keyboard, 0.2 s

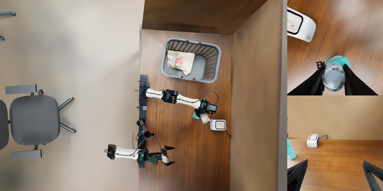R 291 1824 -442, 100 6 4, 4 3 -100, 104. L 518 1853 -133, 14 85 -50, -95 -2 -30, 35. Camera 2009, 3 100 2, 100 -3 0

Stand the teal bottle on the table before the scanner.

L> a1 s1 x6
